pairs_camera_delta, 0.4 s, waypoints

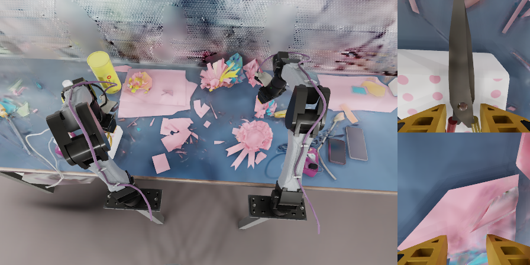R 306 -155 1037, -10 34 94, 86 -45 25, 29. L -372 -13 918, 2 46 89, 97 20 -12, 25. Camera 876, 1 -46 -89

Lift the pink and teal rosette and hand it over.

R: position x=+0 y=+0 z=+0 grip=-1 | L: position x=-6 y=-1 z=-3 rotation rx=+0.0 ry=-1.4 rz=+0.3 grip=-25
